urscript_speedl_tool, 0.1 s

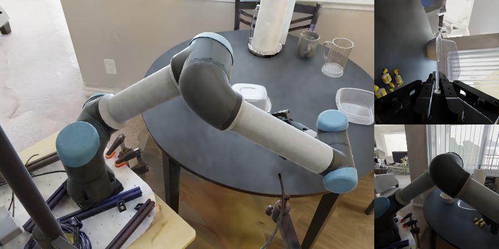R 281 790 817, -56 16 81, -3 -98 17, 6. Camera 916, 0 71 70, 100 0 0

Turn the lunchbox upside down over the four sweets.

speedl(in_tool([-0.031, -0.144, -0.072, 0.20, -0.14, -0.04]), a=5)
rq_move(255)
